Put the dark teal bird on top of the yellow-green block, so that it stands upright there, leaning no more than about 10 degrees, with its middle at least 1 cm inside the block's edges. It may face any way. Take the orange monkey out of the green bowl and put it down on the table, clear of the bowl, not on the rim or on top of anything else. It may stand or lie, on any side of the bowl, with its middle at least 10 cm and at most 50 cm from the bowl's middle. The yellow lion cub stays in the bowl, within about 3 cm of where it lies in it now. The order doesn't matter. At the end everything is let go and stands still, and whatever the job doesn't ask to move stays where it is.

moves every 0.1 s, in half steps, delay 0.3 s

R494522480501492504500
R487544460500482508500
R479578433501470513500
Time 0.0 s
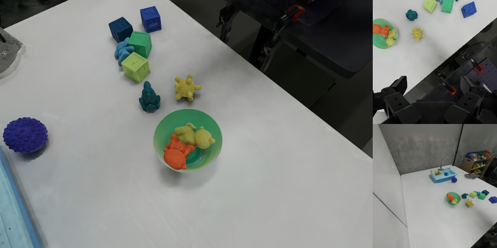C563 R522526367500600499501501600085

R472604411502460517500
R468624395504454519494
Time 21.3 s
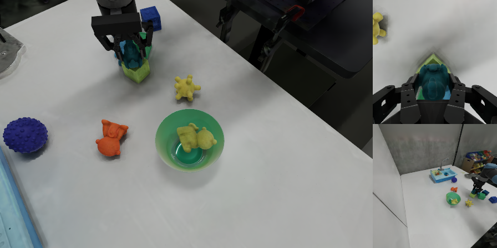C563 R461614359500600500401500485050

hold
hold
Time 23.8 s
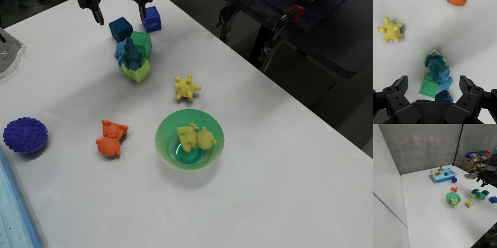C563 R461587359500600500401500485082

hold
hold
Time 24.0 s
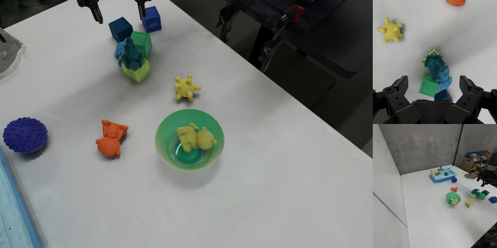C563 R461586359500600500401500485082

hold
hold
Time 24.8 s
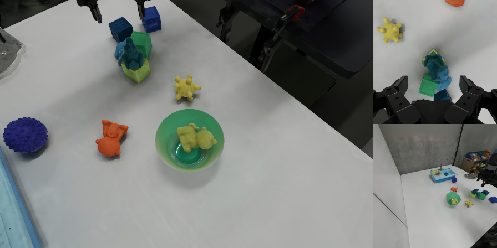C563 R461586359500600500401500485082

hold
hold
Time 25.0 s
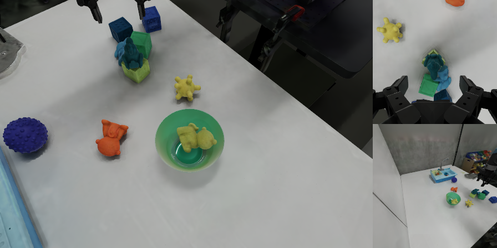C563 R461586359500600500401500485082

hold
hold
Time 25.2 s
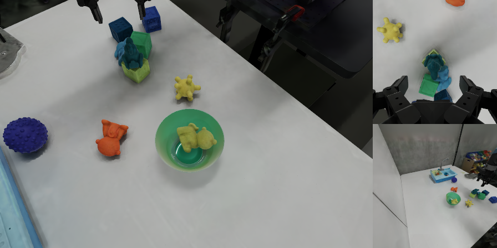C563 R461586359500600500401500485082

done
